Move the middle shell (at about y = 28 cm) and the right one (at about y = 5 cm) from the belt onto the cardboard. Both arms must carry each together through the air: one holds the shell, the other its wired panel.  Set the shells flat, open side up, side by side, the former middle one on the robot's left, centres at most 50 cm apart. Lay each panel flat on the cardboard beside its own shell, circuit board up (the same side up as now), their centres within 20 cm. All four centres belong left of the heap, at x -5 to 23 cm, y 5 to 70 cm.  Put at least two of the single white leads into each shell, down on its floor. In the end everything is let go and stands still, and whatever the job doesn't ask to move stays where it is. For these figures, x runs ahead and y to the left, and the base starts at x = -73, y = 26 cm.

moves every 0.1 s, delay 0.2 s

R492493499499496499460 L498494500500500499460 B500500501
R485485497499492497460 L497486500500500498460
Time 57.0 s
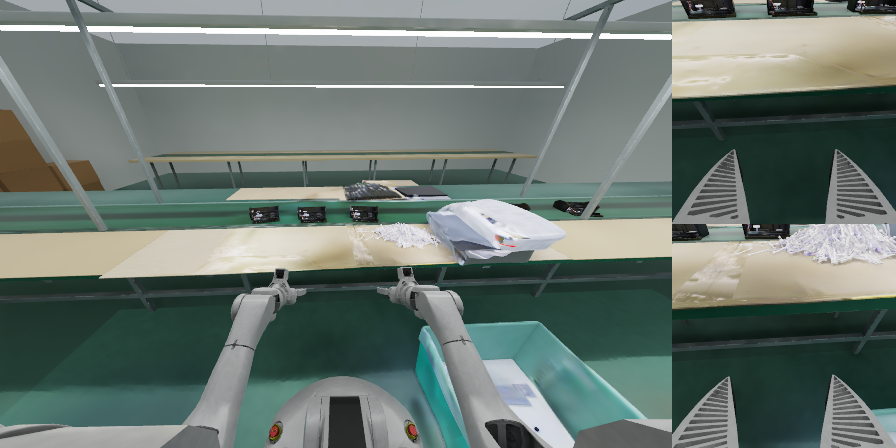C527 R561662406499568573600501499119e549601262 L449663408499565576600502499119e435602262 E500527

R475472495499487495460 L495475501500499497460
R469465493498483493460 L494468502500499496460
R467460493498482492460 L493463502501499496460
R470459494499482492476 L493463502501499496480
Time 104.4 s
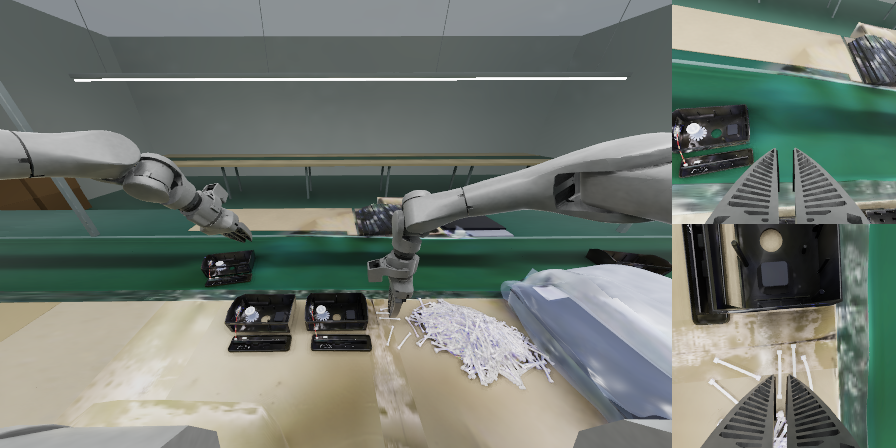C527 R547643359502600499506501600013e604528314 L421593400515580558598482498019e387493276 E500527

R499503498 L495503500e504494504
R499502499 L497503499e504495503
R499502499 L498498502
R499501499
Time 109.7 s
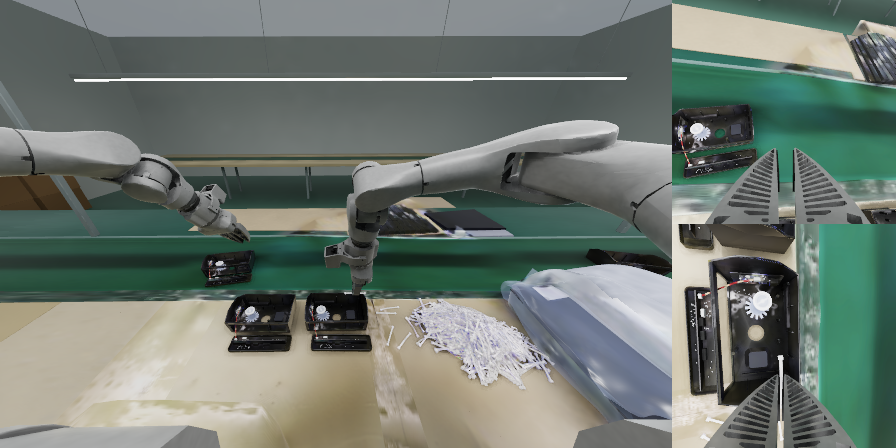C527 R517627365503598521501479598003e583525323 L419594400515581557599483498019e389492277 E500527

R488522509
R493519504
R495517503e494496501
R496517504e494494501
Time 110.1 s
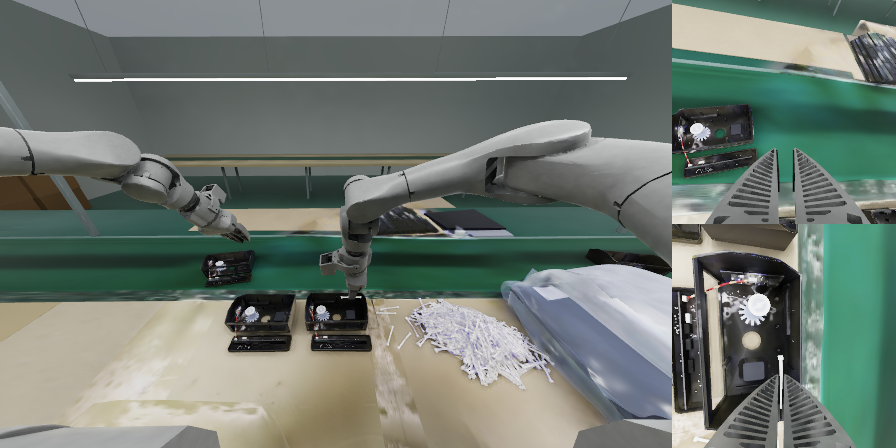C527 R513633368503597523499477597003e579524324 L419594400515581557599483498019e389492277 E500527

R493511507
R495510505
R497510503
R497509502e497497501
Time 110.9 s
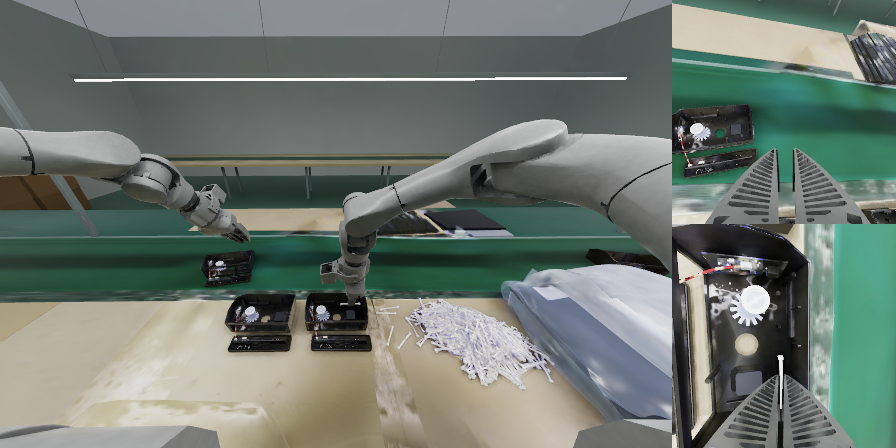C527 R513642369503597523499477597003e576524325 L419594400515581557599483498019e389492277 E500527

R497507501
R497505501
R497503500e499496500
R497502500e499496500
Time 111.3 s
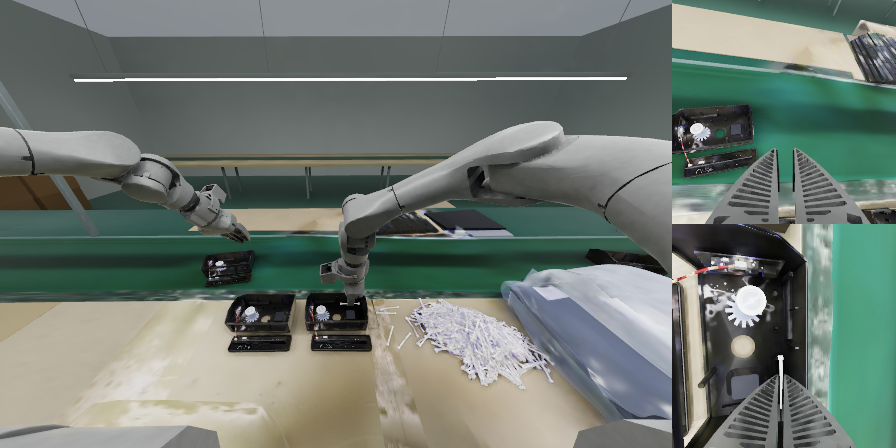C527 R513644370503597523499477597003e575525325 L419594400515581557599483498019e389492277 E500527

R496499501
R496499501
R496500500
R497500500
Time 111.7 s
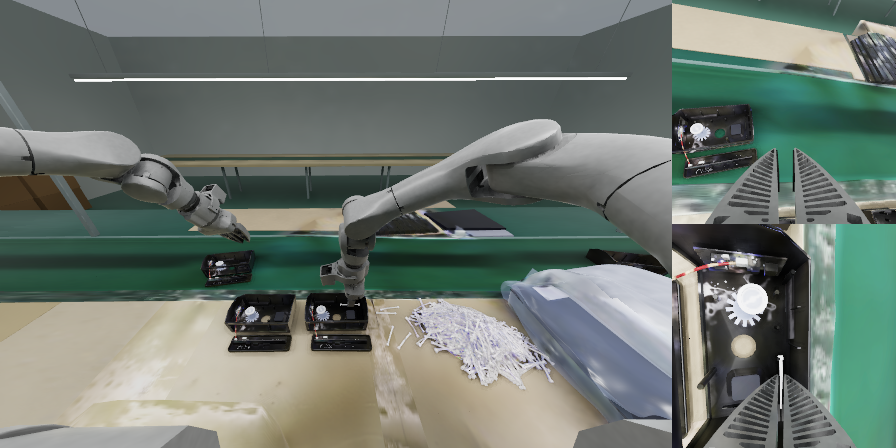C527 R513644370503597523499477597003e575524325 L419594400515581557599483498019e389492277 E500527

hold
hold
hold
hold
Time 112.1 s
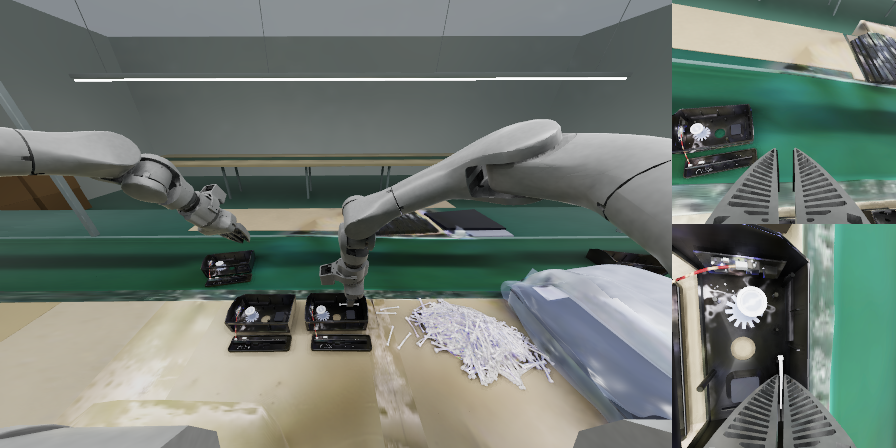C527 R512644370503597523499477597003e575524325 L419594400515581557599483498019e389492277 E500527

R500500500500500500514
R500500500500500500513
R500500500500500500511
hold
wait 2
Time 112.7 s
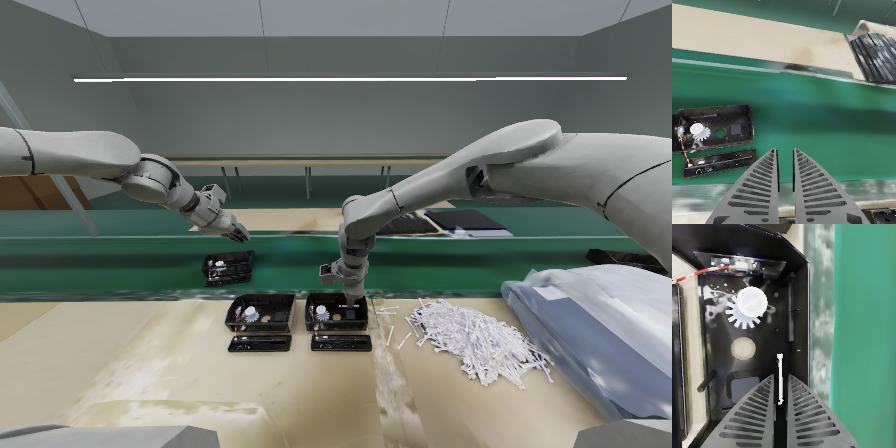C527 R512644370503597523499477597014e575524325 L419594400515581557599483498019e389492277 E500527

R500489497
R500478495
R504462493501499499500
R506451490
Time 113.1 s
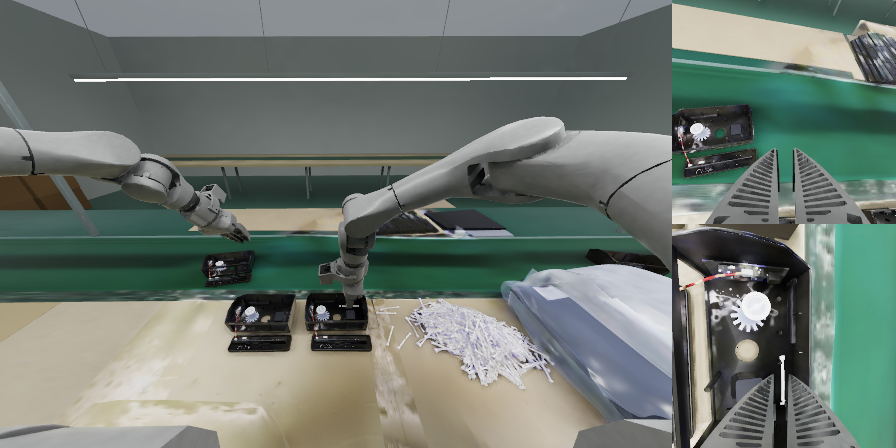C527 R511642369502597522499478597014e575522325 L419594400515581557599483498019e389492277 E500527

R508461491500496499500
R511477494499494499500
R512490495499493498500e509478493
R510495496499492498500e508481494
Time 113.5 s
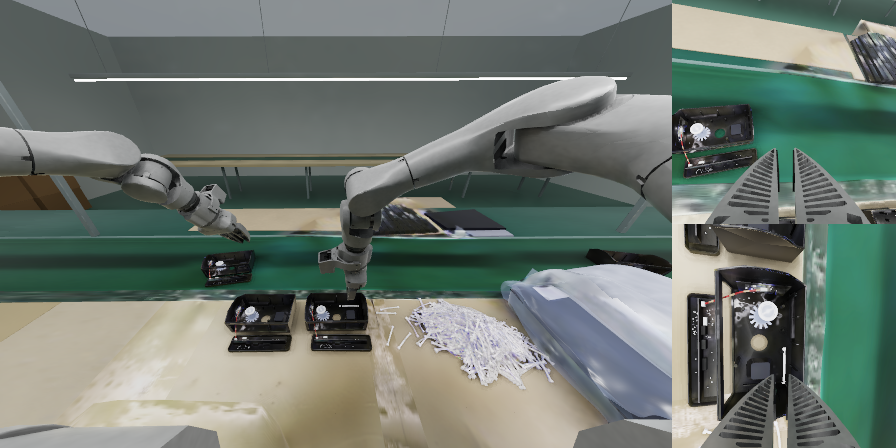C527 R512627364501598522495478597014e579512323 L419594400515581557599483498019e389492277 E500527

R512497494498487498500
R517500489497483498500
R520500487497482498500
R519499487496482498500
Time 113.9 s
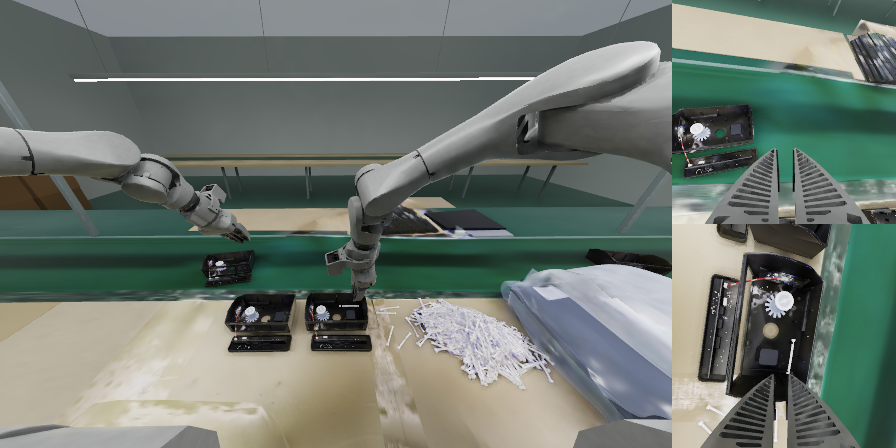C527 R517626361501598519480481596014e583505320 L419594400515581557599483498019e389492277 E500527

R519499488496482498500
R519500488497482498500
R519500487496482498500
R519500487496482498500
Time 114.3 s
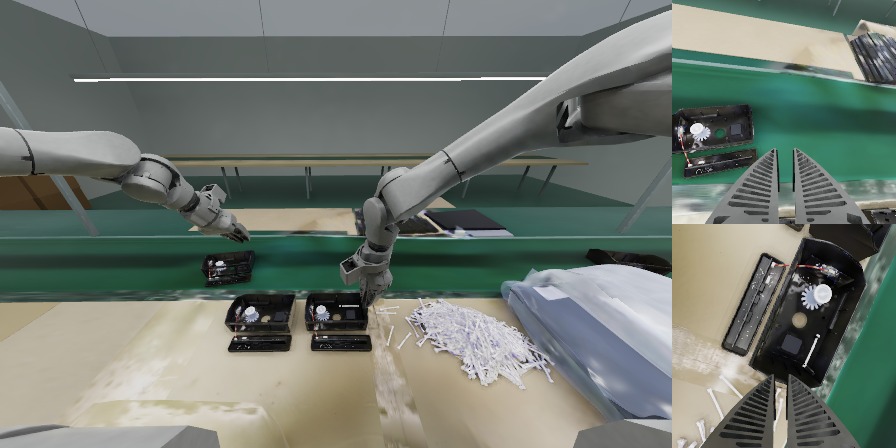C527 R526627356499599514455487588014e591499315 L419594400515581557599483498019e389492277 E500527

R519500488496482498500e518497489
R519500487496482498500e517499490
R521501486496482498500
R521501486496482498500
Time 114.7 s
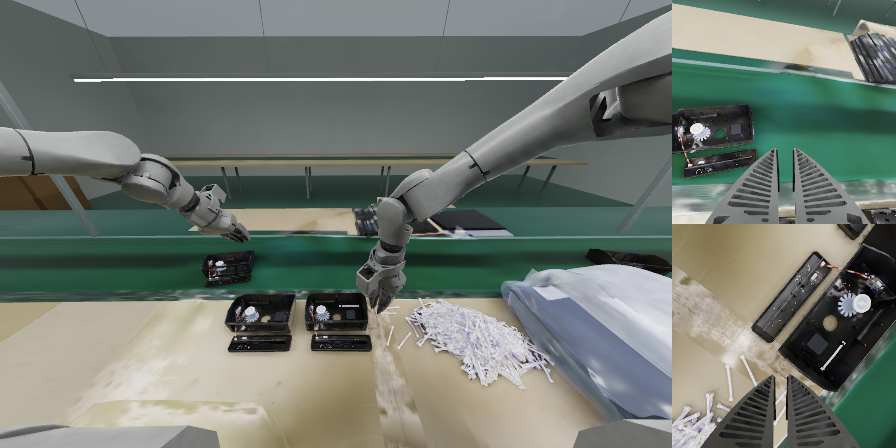C527 R533627351499600509433493574014e597497311 L419594400515581557599483498019e389492277 E500527

R517503489497485498500
R513504493498489498500
R513516495498491498500
R513526495498491498500
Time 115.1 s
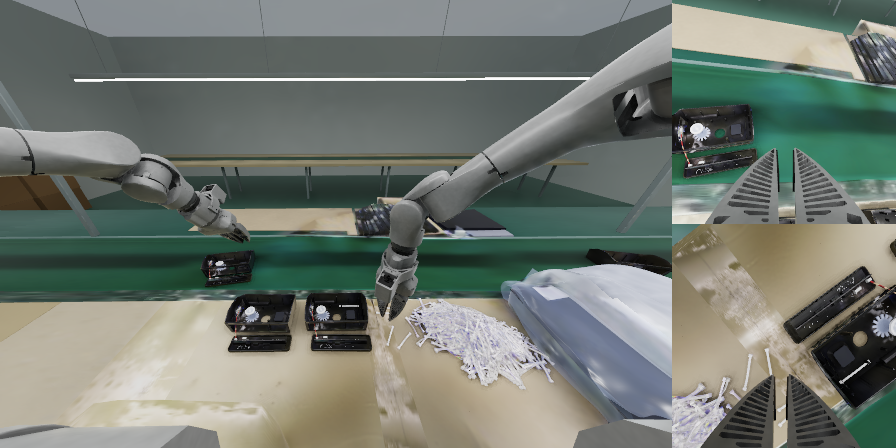C527 R539629345500600504418498557014e602497308 L419594400515581557599483498019e389492277 E500527

R509521495499494499500
R505519496
R503520499
R504521499
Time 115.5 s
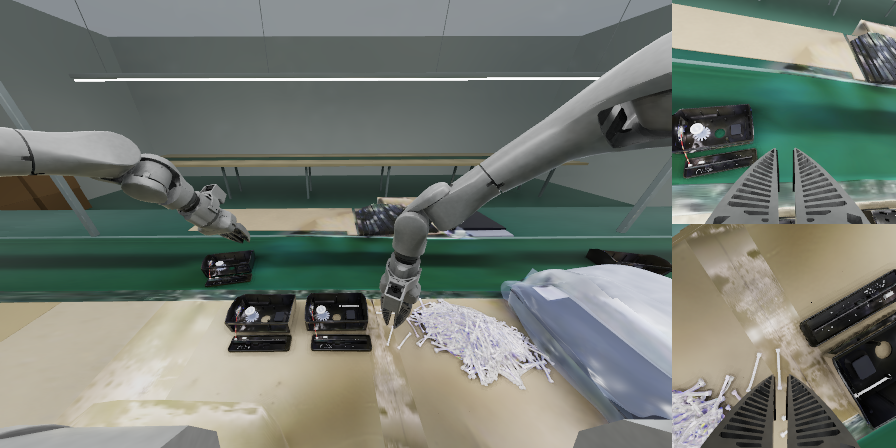C527 R543635344501600502413500549014e602499309 L419594400515581557599483498019e389492277 E500527

R505518501500499498500
R505515501e500513505
R504513501e501512503
R504510501
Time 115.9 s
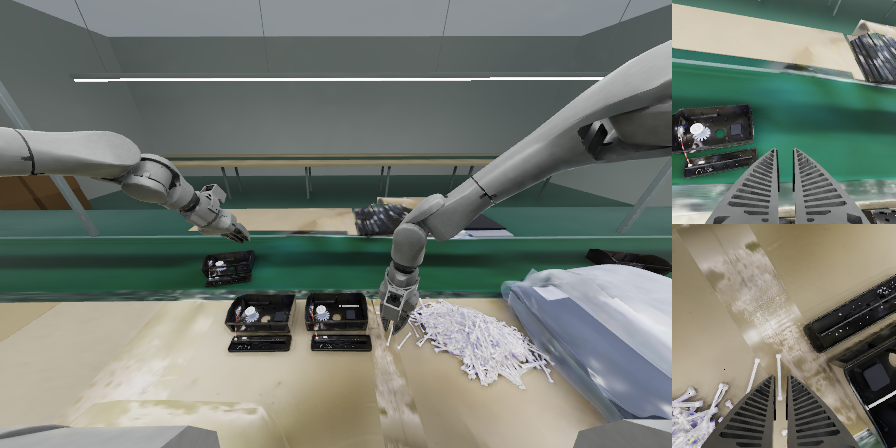C527 R543642343501600502412500548014e601503311 L419594400515581557599483498019e389492277 E500527

R504508502
R503507503
R503507503
R503507503
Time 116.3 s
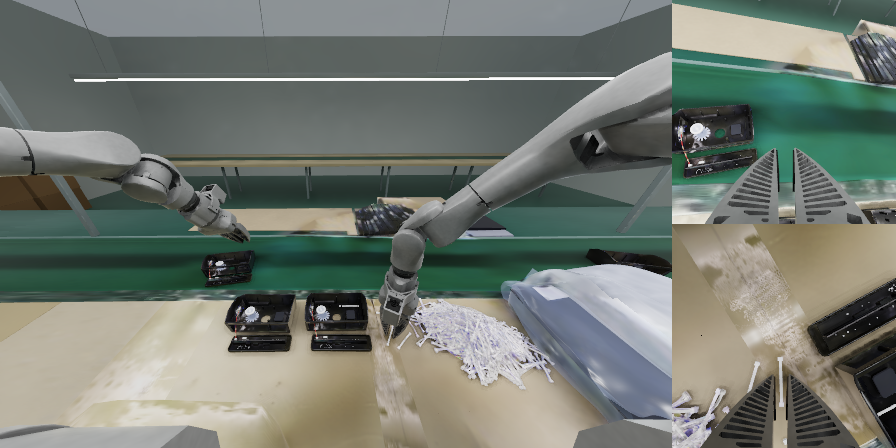C527 R543645343501600501412501548014e601506312 L419594400515581557599483498019e389492277 E500527

R504507503
R504505503
R504503503
R504502502
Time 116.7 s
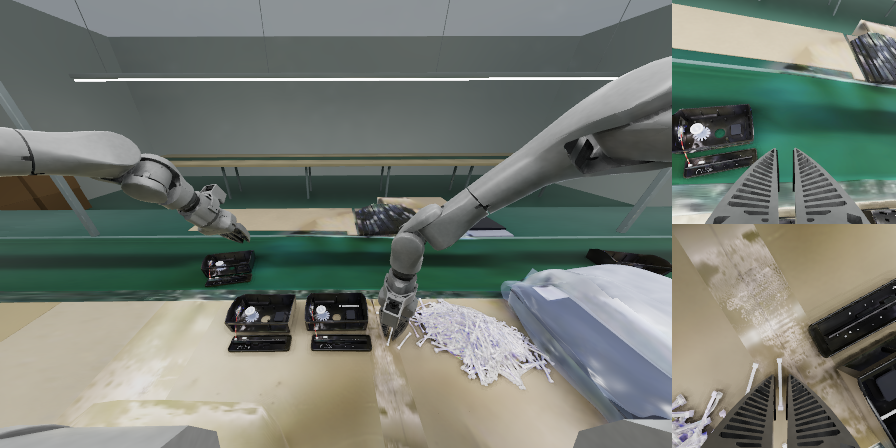C527 R543647343501600501412500548014e601507313 L419594400515581557599483498019e389492277 E500527

R504502502
R503502501
R501501501
hold
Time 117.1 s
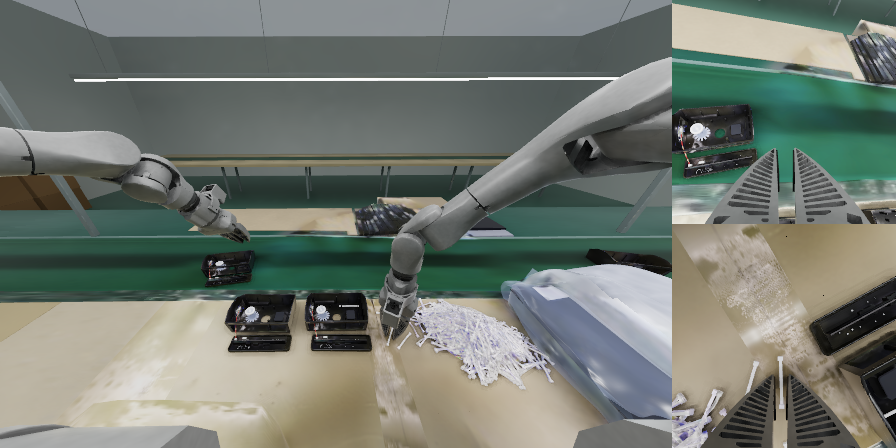C527 R543647343502600502412501548014e601507313 L419594400515581557599483498019e389492277 E500527

hold
R501500501500500500493
R501500501500500500493
hold
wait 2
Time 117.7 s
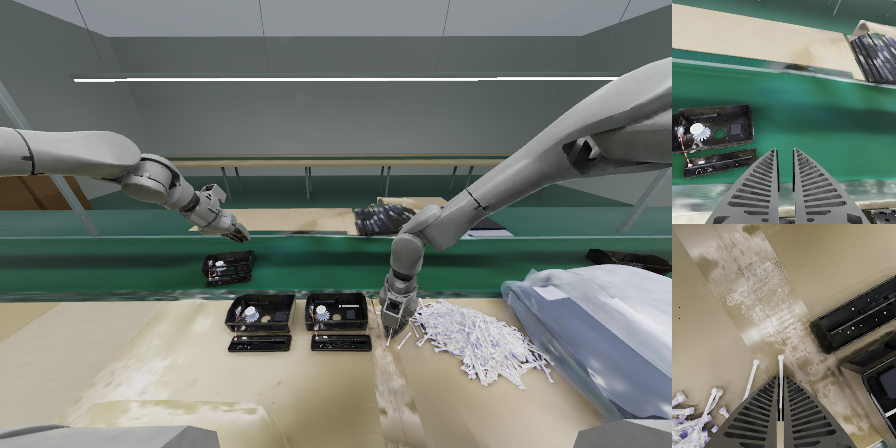C527 R544647344502600502412501548004e601507313 L419594400515581557599483498019e389492277 E500527

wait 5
R500500499500500500496
hold
hold
hold
hold
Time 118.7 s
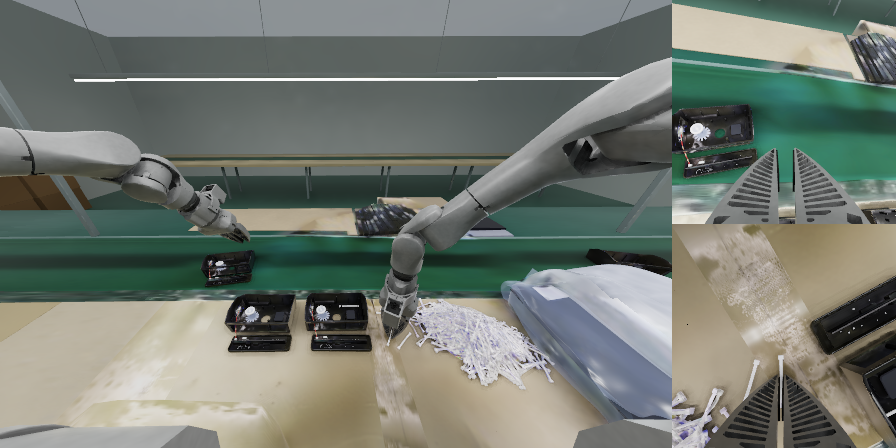C527 R544647344502600502412501548003e601507313 L419594400515581557599483498019e389492277 E500527

R500490500
R500480500
R497465503500503500498
R493455505500506501498
R489461510502510501498
R487471512503512501498
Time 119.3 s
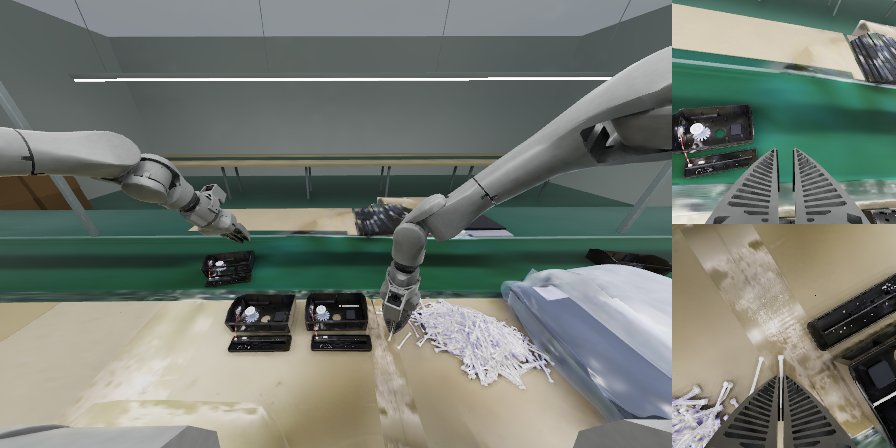C527 R544639343502600501414501550003e602503311 L419594400515581557599483498019e389492277 E500527

R487477514503515501498
R486479514502516501498e497498502
R493487509502510500498e498501502
R499497503501504500498
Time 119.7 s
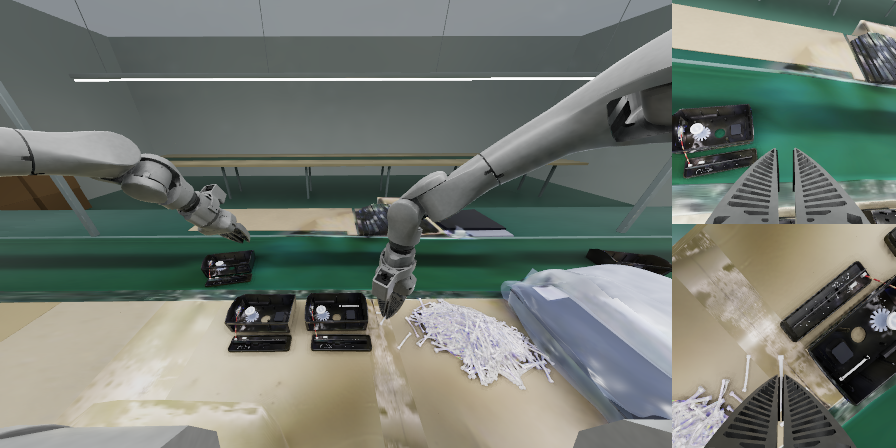C527 R538627347500600504424498565003e602498309 L419594400515581557599483498019e389492277 E500527

hold
hold
hold
hold
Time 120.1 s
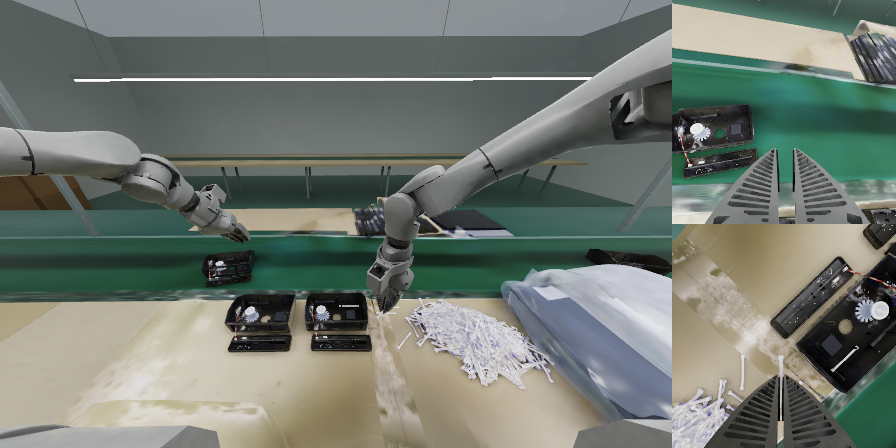C527 R537625349501600505427497569003e602498309 L419594400515581557599483498019e389492277 E500527

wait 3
R496500503500504500498
R492500506500508500498
R487500511502513500498
R484501514502517501498
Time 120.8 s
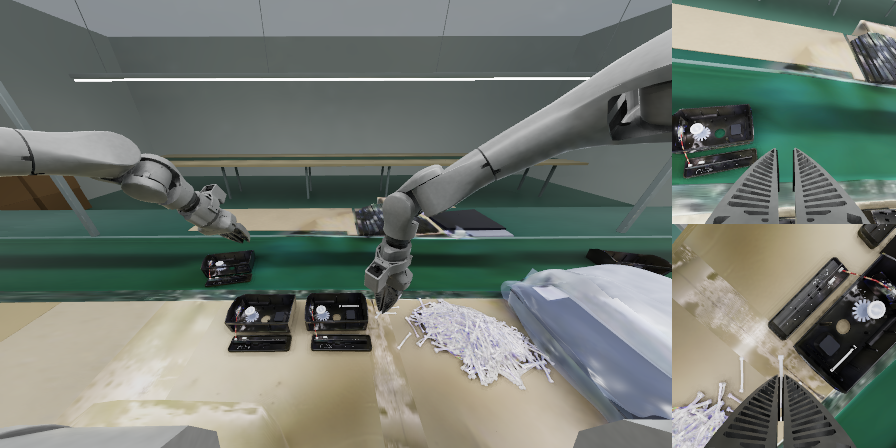C527 R535625349500600504431497572003e601499310 L419594400515581557599483498019e389492277 E500527

R483502514502518501498
R483502514502518500498
R483502514502518500498
R483503514503518500498
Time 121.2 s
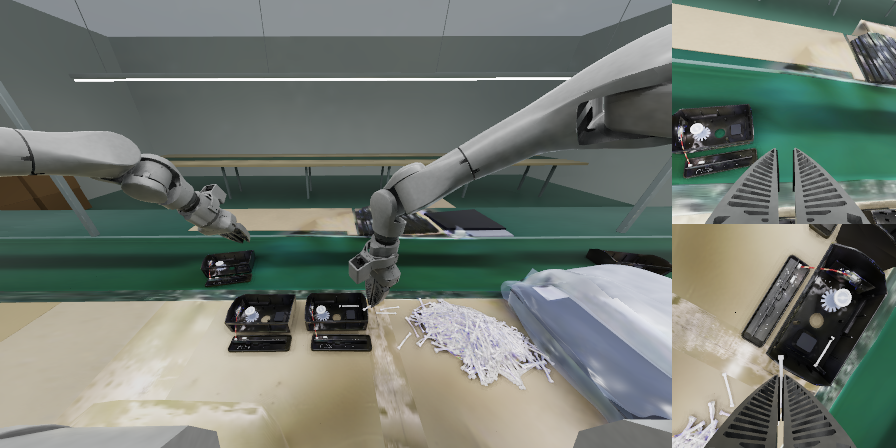C527 R528625354500600507449494586003e595501314 L419594400515581557599483498019e389492277 E500527

R483503514503518500498
R483503513502518500498e481523513
R484503513502517501498e481523512
R487506510501517501498
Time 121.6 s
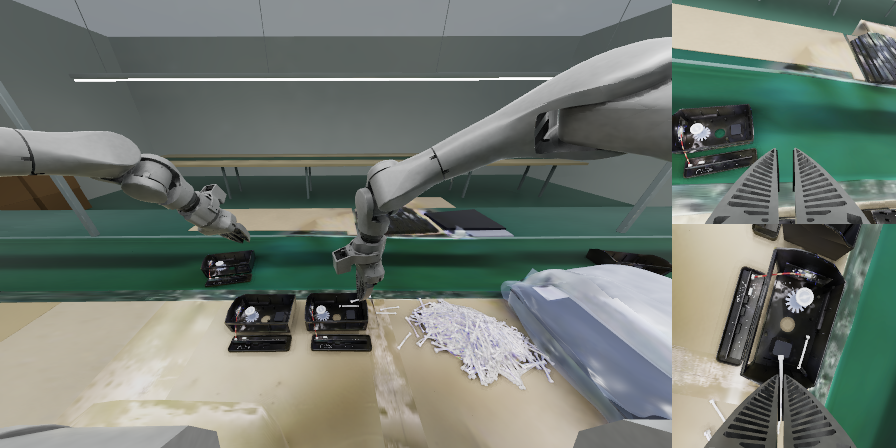C527 R519624360500599511473490596003e587506319 L419594400515581557599483498019e389492277 E500527

R490506508501512500498
R494507506500508499498
R494519506500506500498
R494527508501505500498
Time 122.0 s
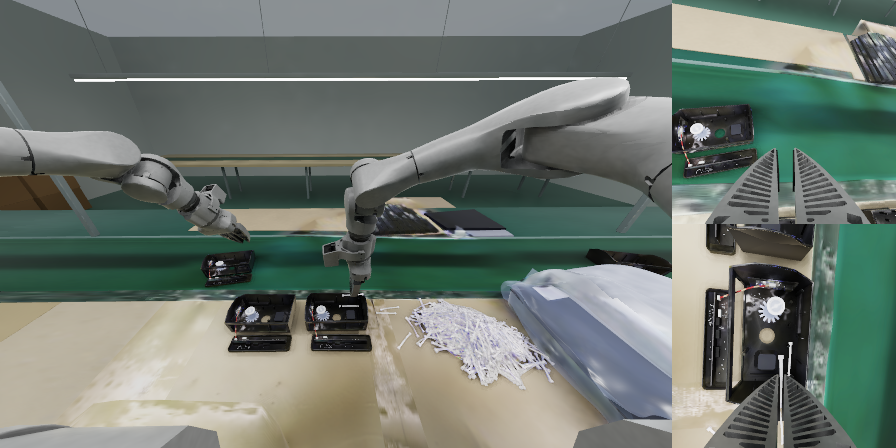C527 R514625364502599512493488599003e581514323 L419594400515581557599483498019e389492277 E500527

R497522503500503500498e490509503
R498519502e493503502
R496516506
R496516505
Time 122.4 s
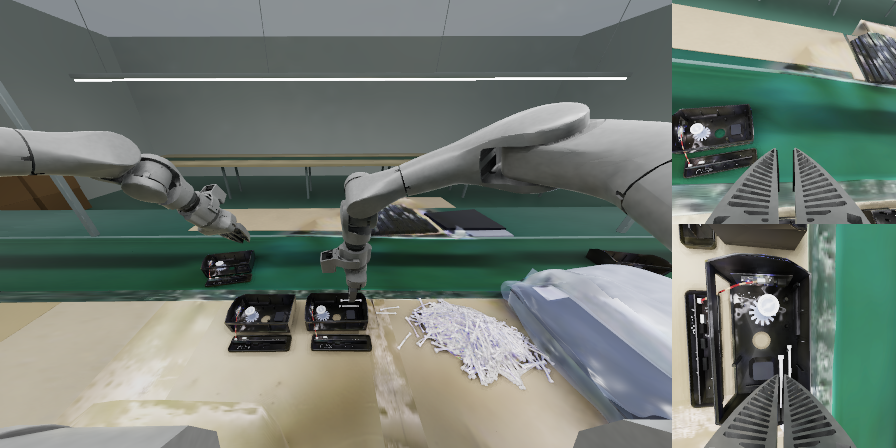C527 R513634365503599512500488599003e577520324 L419594400515581557599483498019e389492277 E500527

R498515503
R499512503
R499510503
R499508504
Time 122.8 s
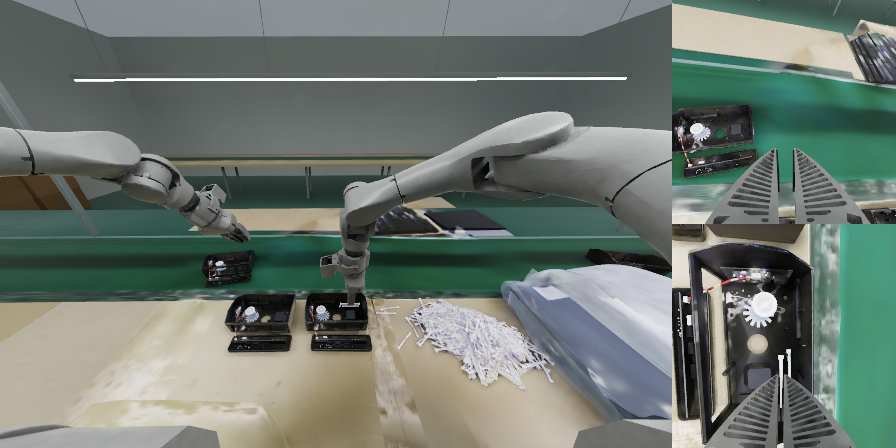C527 R513639366502599512500488599003e576522325 L419594400515581557599483498019e389492277 E500527

R498507504
R498506503
R499506503e497498501
R499506504e497498500
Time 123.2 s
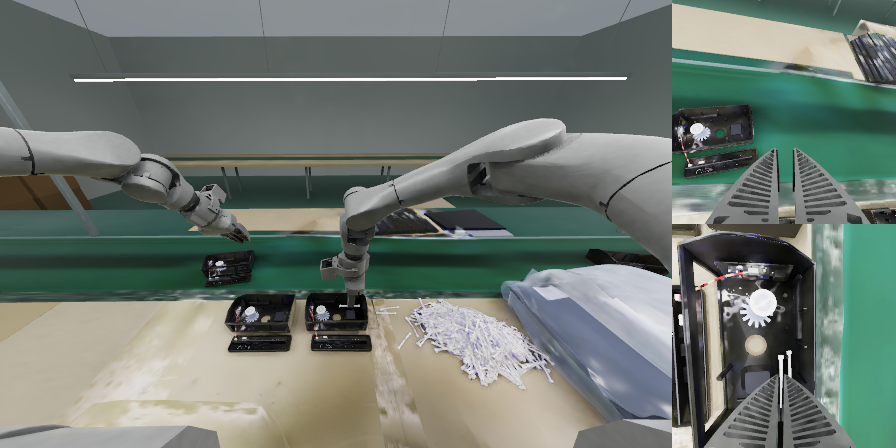C527 R513642367502599512500488599003e575524325 L419594400515581557599483498019e389492277 E500527

R497503504
R498501503
R499500502
R498500502
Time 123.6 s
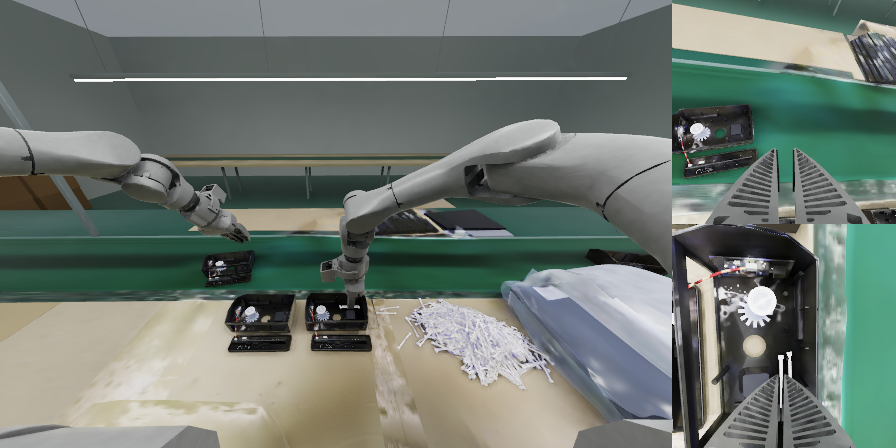C527 R513644367502599512500488599003e574524325 L419594400515581557599483498019e389492277 E500527

R498500502
R499501501
R499500501
hold
R500500501500500500514
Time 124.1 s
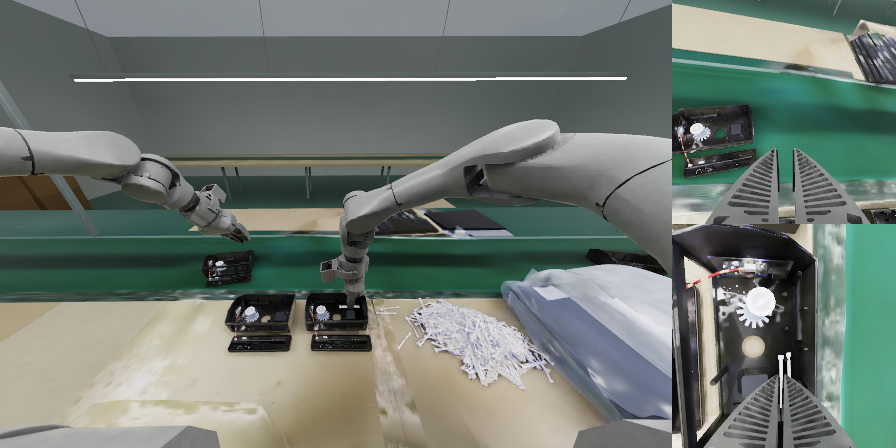C527 R512644368502599513499487599003e574524325 L419594400515581557599483498019e389492277 E500527

R500500501500500500513
R500500500500500500511
hold
hold
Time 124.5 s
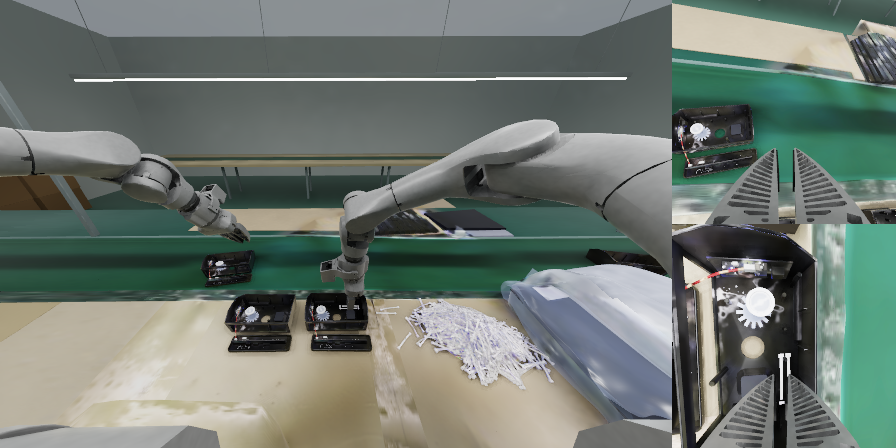C527 R512644368502599513499487599014e574524325 L419594400515581557599483498019e389492277 E500527

hold
R500488499
R500477497
R503463496
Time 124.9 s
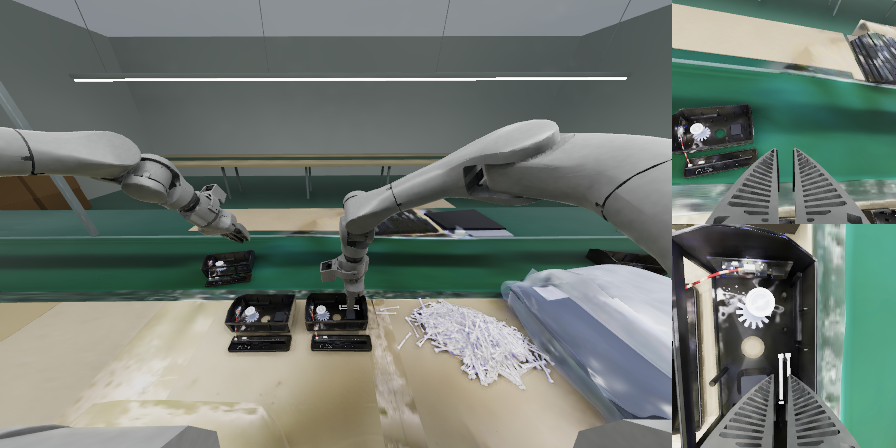C527 R512644368502599513499487599014e574523325 L419594400515581557599483498019e389492277 E500527

R505456495
R510465498500500500500
R514477500499499500500
R525488503498498499500
